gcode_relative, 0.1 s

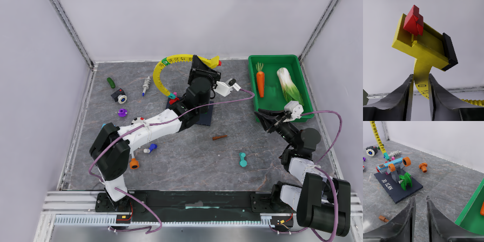R 296 -233 202, 75 64 14, 65 -76 0, 13. L 420 2 346, 99 -15 1, 3 16 -99, 20. Camera -149 24 948, 48 4 -88, 1 -100 -4

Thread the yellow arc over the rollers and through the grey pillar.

T1 G91 G1 X0.0 Y0.0 Z0.0 A0.0 B0.0 C0.0 S12.8
T2 G91 G1 X0.9 Y3.0 Z0.4 A-1.2 B0.2 C0.2 S4.3
